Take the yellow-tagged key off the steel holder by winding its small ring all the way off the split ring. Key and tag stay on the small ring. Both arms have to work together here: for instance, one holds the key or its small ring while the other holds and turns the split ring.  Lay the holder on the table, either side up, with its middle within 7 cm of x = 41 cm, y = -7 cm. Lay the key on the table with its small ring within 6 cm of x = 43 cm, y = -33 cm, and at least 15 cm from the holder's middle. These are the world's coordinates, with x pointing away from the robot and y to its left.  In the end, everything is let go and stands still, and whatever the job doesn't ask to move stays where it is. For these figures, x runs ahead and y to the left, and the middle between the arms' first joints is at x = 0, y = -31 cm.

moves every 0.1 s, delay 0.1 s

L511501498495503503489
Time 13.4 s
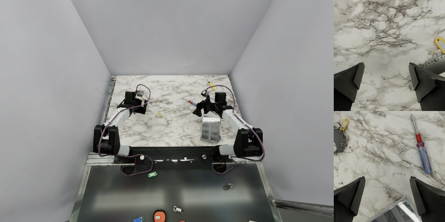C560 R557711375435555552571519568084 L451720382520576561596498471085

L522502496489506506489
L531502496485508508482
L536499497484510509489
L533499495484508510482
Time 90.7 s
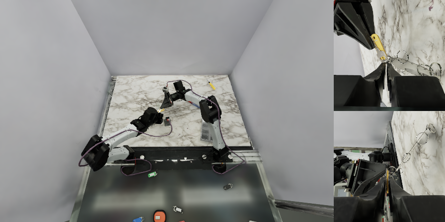C560 R490707376407519469512597521003 L486711367545559567499575434002

L500503499
L500503499
L500502499
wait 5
R500499501
R500499502
R501499502
R501500502
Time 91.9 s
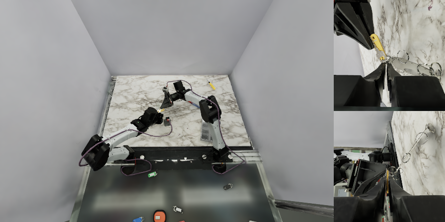C560 R490707376407519469512597521003 L486711367545560567498575434002

hold
hold
hold
hold
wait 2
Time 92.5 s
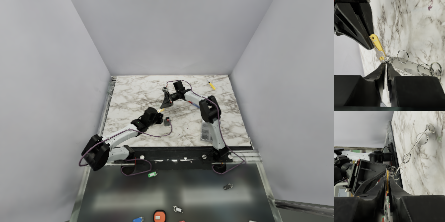C560 R490707376407518469512597521003 L486711367545560567498575434002

hold
hold
hold
hold
hold
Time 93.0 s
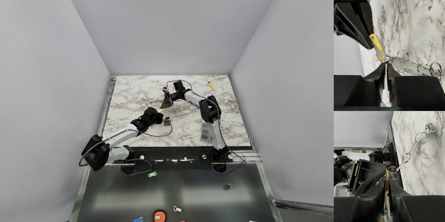C560 R490707376407519469512597521003 L486711367545560567498575434002

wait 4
R500499501
hold
R499499501
R499498501
R499498501
R498498501
R498497501
R498497501
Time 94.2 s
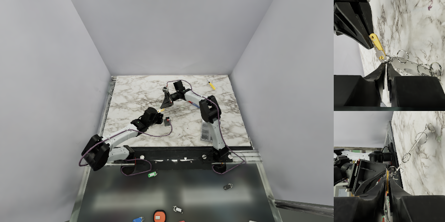C560 R490707376407519469513597521003 L486711367545560567498575434002

R498497501
R498497501
R498498501
R498498501
R498498501
R498498501
R498498501
R498498501
R498498501 L500501500499499500499
R498497500 L500500500499498500499
R498497500500502500498 L500500500499497500499
R498497499 L499500500499496501499
R498497499500504501498 L499500500499494501499
R500497497500505501498 L499500500498493501499
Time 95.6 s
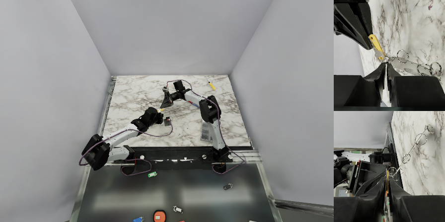C560 R490707377407519470513597520003 L486711367543561567498575433002

R500496497501506501498 L499499500498492500499
R499491500503507501498 L499495502499490499499
R499487502504508501498 L499492504501489499499
R499487502504509501498 L499493504501489499499
